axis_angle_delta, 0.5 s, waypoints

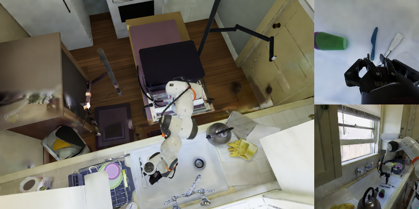R 453 -335 -90, 2 1 -100, 40 -92 0, 45. Camera 508 -296 1552, -35 7 -93, 20 98 0

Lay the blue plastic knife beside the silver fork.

position: 0.4 -0.2 -1.4; rotation: -0.46 0.88 0.14 1.1; gripper: 4.5
